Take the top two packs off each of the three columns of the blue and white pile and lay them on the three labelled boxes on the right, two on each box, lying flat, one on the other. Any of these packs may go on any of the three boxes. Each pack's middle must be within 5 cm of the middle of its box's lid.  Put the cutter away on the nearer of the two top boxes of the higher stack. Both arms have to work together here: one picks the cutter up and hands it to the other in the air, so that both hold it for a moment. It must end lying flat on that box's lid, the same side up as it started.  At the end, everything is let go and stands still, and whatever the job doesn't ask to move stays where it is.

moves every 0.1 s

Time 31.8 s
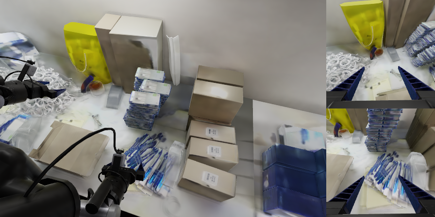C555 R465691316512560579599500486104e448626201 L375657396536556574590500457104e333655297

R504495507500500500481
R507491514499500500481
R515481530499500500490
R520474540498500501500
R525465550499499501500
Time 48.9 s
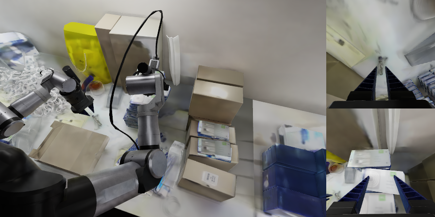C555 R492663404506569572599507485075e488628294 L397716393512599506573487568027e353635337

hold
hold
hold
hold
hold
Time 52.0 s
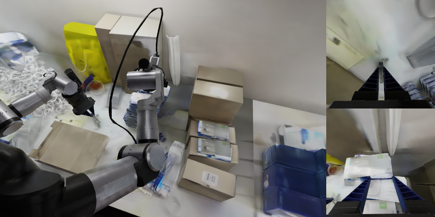C555 R492663409506569572599507485064e486626298 L398719392512599506571487569014e353634338

R501497498 L500497501e496497504
L499500502
L501499501
hold
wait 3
R502499491 L500494499498500499490
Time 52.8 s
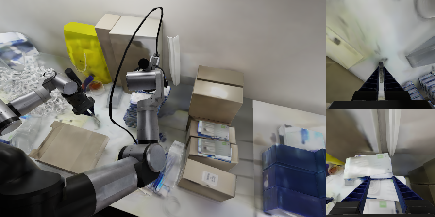C555 R492662408506569572599507485064e486626297 L398719393512599506571487569013e352634339

R504499481500502499490 L501487498497500498490
R507499464500503498490 L504474500494501494490
R507499451499503498490 L507465498492501492490
R510498441499504498490 L511456496488501489490
R510497437499504498490 L517452490485503486490
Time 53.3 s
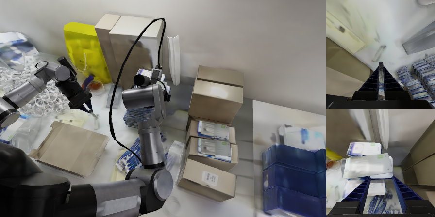C555 R496662388512570571598504479064e492632281 L401706389523597491572490569013e350629343

R513498435499505498490 L517457492485502486490
R514499435499505498490 L517466490486501487490
R519501437499504498490 L513477491490500491490
R524503438499503498490 L509485494493500494490
R532505441500503499490 L504493497496500497490
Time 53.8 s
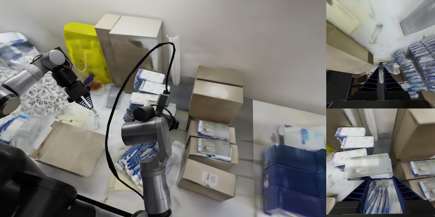C555 R505662355520571568596501471064e496634251 L408690384540587471572490569013e354619349

R536507444500504500490 L502497500
R541509445499504499490
R541509445499503499490 L502499500
R543509445500504500490 L502499500
R544510445500505500490
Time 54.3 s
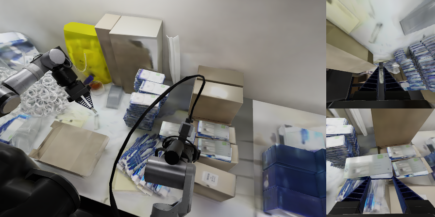C555 R527666325524570567594500467064e489627221 L409689384541586470571491569013e355617349

R544511444499505500490
R543510445500504501490 Le495498502
R543513445500504500490 Le495497502
R543516444499505500490 L494503502
R538521450500504501490
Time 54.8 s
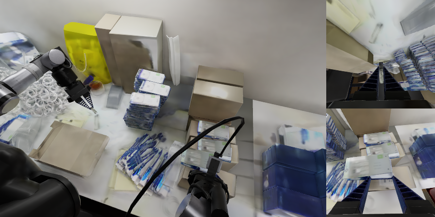C555 R545672300527571565593500463064e483620209 L408690384541586470571491570013e354617350

R535524456
R522524470
R511521484
R503512497
R500505499
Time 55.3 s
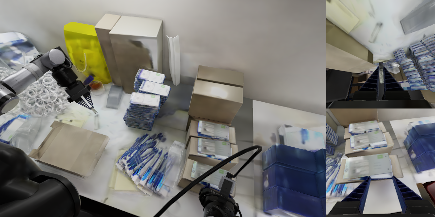C555 R555681287528571565592500461064e481622209 L409689384541586469571491569013e354617350

hold
hold
R500500500500500500514
R500500500500500500511
R497494495500500500508
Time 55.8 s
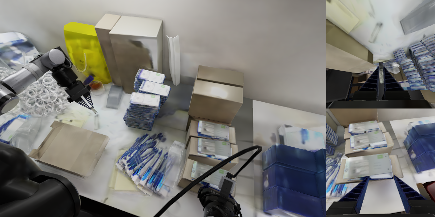C555 R555681287528571565592500461074e482622208 L409689384541586470571491569014e354617350

R494487490
R482483508500495500500
R471483529500490500500
R463483545500487500500
R461485550499486500500
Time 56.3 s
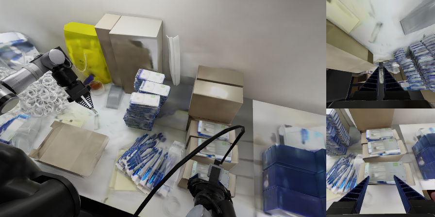C555 R543673298519571568596501473074e483619208 L409689384541586470571491569014e354617350

R460485554500485499500
R460485554500485499500
R459486553500485500500
R458485553500485500500
R455488549500485500500
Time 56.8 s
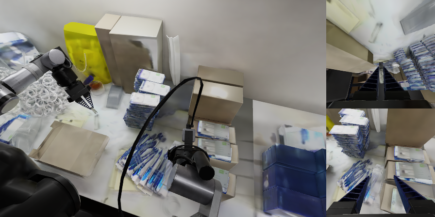C555 R524666323502571570600501496074e494618217 L409689384541586470571491569014e354617350

R451490547500485500500
R447494542499486500500
R445496539499486499500
R442500535499486499500
R440502531500486500500
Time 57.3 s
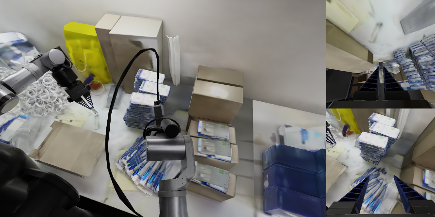C555 R498664344486572568598500521074e503619234 L409689384541586470571491569014e354617350

R437505526499486500500
R436507523499487500500
R435508521499488500500
R435509519499488500500
R434508519499488500500
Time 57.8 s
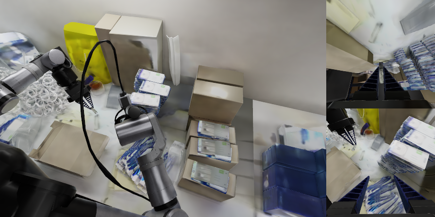C555 R462668357470573561590501544074e502628256 L409689384541586470571491569014e354617350

R435508519499488500500
R436509519499488500500
R437510519498488500500
R441509518498489500500
R447508517499490499500
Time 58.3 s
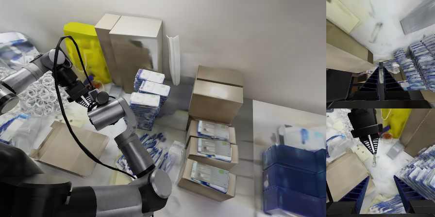C555 R430673367458574552579502561074e491635278 L409689384541586470571491569014e354617350

R462507512499493499500
R475505507499496500500
R490503504
R497501501
hold
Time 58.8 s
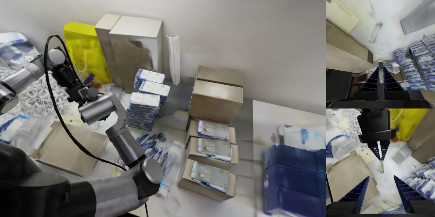C555 R421674370455574549576503565074e485636285 L409689384541586470571491569014e354617350

hold
hold
R498504504500500499460
R495509507500500499460
R491515511500500500469
R489519514500500500489
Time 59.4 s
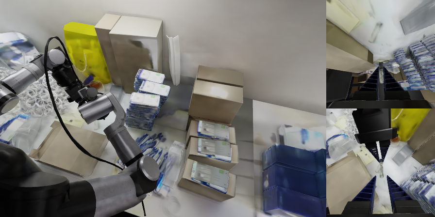C555 R419677373455575550576502565033e483637287 L409689384541586470571491569014e354617350

R491516511
R494512508
R497506505
R499502501
hold
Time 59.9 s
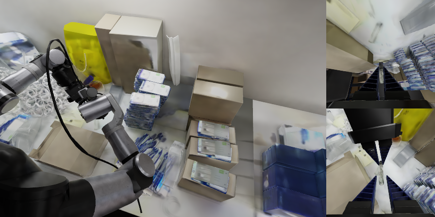C555 R416683376456575549576502565031e479638289 L409689384541586470571491569014e354617350

hold
R500500500500500500476
R500500500500500500476
R500500500500500500488
R500500500500500500494
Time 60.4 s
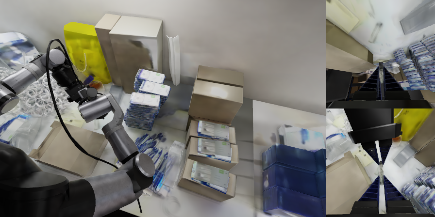C555 R416683376456575549576502565013e479638289 L409689384541586470571491569013e354617350

R500500500500500500494
R500500500500500500494
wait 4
L500500500500500500527
R500499500 L500499500500500500527
R505494495 L497493503500500500520
R510489490 L493487505
R524477486503504502490 L489476509
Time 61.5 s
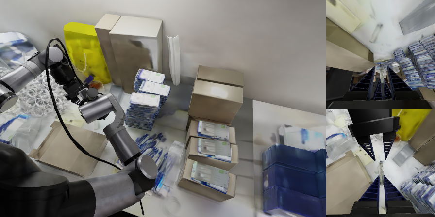C555 R419679373456574550576502565013e482638285 L406686385541586469571491569040e352615351

R533466483506508504490 L486468511
R542459484509512505490 L489471511
R545456486511514505490 L492479508
R551457490511517504490 L497490503
R553459492509518504490 L499497501
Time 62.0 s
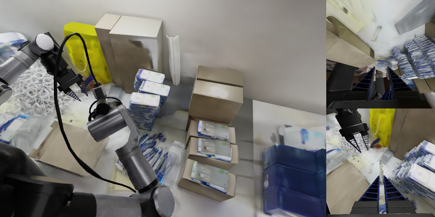C555 R440661367464562569588499547013e493636267 L402675389541586470571490569040e349611353

R556463497508519503490
R559465500508521502490
R561470503507523501490 Le495497502
R563474505506524500490 Le495497502
R563477506506525500490 L496503501
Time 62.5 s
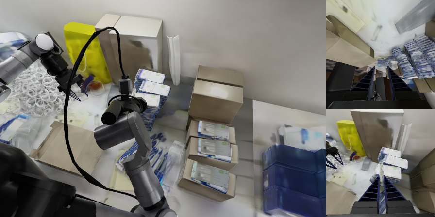C555 R474643368498550586600498504013e495635257 L402675389541586470571490569040e349610353

R563479506505527500490
R563482505505529500490
R564483505505530499490
R561489503504531499490
R558492503504531499490
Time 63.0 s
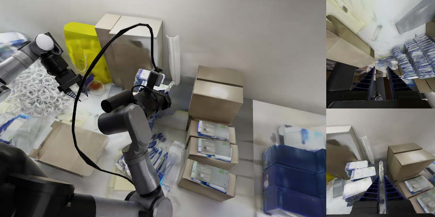C555 R509634370546542578586498450013e491638267 L402675389541586469571491569040e348610353

R554496503503531499490
R555498503503531499490
R557504507503528499490
R562510509502526498490 Le496495502
R559513511501520498490 Le496495502
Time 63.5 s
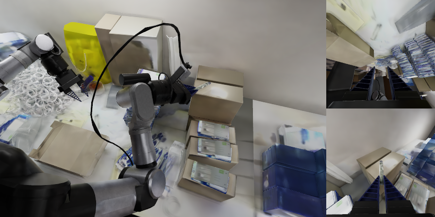C555 R537634372579536549553501415013e487636283 L403675389542585469571490570040e347610354

R553515512500514499490 L497501502
R536516507500509499490
R519516503500505499490
R506511501
R502504500
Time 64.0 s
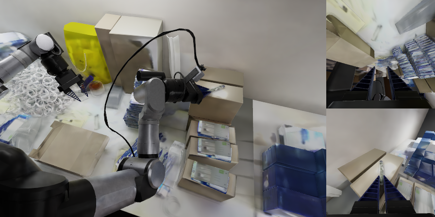C555 R552641376586534538540500408013e486633289 L402675389541586469571491569040e348609354

hold
hold
hold
R500500500500500501527
R500500500500500501527
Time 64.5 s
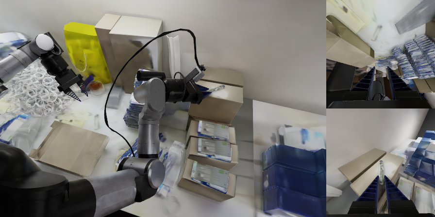C555 R552641376586534538540500408028e486633289 L402675389541586470571491569040e347609354

R495492498500500500520
R489485495
R478475492
R470469489
R473472492
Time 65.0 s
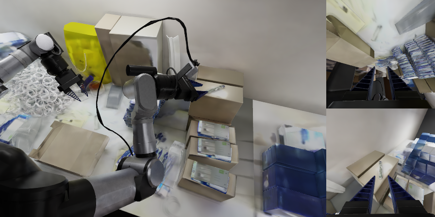C555 R544631371586534537539500408039e485633290 L402675389541586470571491569040e347609354

R480479495
R490490497
R496497500e494502503
Re494503502
hold
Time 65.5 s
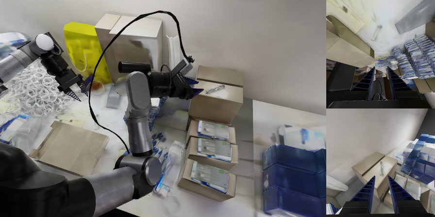C555 R540628370586534538540500408039e484634291 L402675389541586470571491569040e347609354

hold
hold
hold
hold
hold
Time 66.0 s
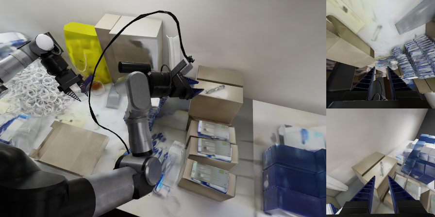C555 R540627370586534538540500408039e484634291 L402675389541586470571491569040e347609354

hold
hold
hold
hold
hold
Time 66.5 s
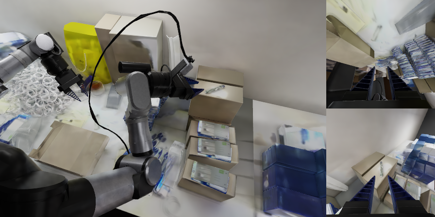C555 R540627370586534538540500408039e484634291 L402675389541586470571491569040e347609354

hold
hold
hold
hold
hold
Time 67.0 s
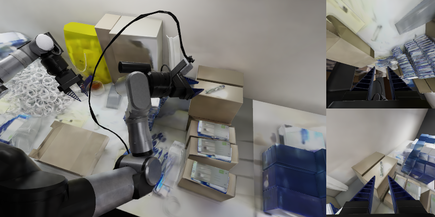C555 R540627370586534538540500408039e484634291 L402675389541586470571491569040e347609354

done
